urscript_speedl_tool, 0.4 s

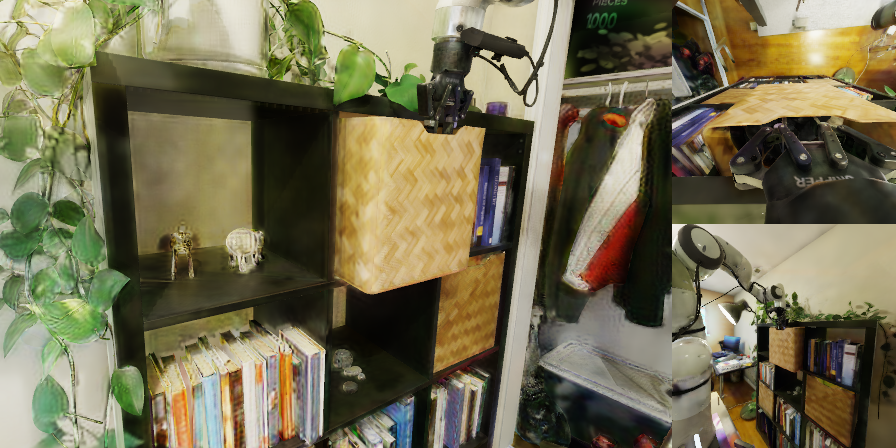R 204 -42 735, -5 99 11, -82 3 -57, 45. Camera 257, 1 19 98, 100 -3 0

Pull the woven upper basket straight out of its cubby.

speedl(in_tool([0.052, -0.001, -0.009, 0.00, 0.03, 0.00]), a=5)
rq_move(125)
